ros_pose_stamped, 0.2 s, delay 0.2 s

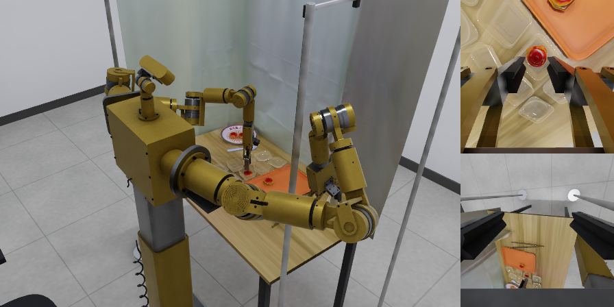R 280 -526 336, 28 2 -96, -96 0 -28, 91. L 465 111 66, 1 0 -100, -73 -69 -1, 34. Camera -593 -1208 1284, 48 67 -56, 81 -59 0
right_pose: {position: {x: 0.2801, y: -0.5257, z: 0.3365}, orientation: {x: -0.701, y: 0.699, z: -0.094, w: 0.107}}
right_gripper: {position: 0.0910}
left_pose: {position: {x: 0.4651, y: 0.1112, z: 0.0663}, orientation: {x: -0.919, y: 0.395, z: -0.003, w: 0.002}}
left_gripper: {position: 0.0338}

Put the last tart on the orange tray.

right_pose: {position: {x: 0.2802, y: -0.5257, z: 0.3365}, orientation: {x: -0.701, y: 0.699, z: -0.094, w: 0.107}}
left_pose: {position: {x: 0.4630, y: 0.1103, z: 0.0542}, orientation: {x: -0.917, y: 0.399, z: -0.003, w: 0.001}}
left_gripper: {position: 0.0252}
